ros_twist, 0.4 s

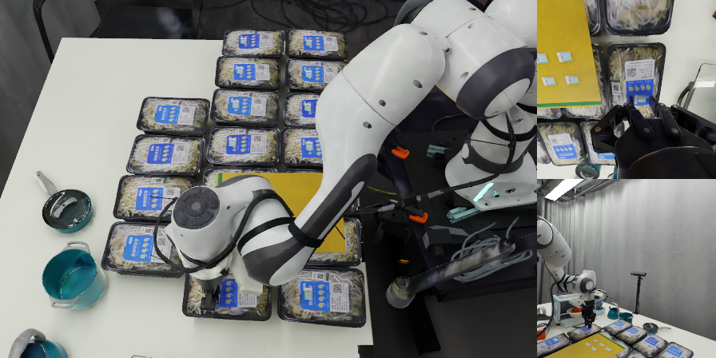R 607 332 94, 1 0 -100, 0 100 0, 40. Camera 485 667 1036, 2 -54 -84, -100 -4 0

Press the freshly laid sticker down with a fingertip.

twist: {linear: {x: -0.020, y: -0.066, z: -0.001}, angular: {x: 0.00, y: 0.00, z: 0.00}}
gripper: {position: 0.041}
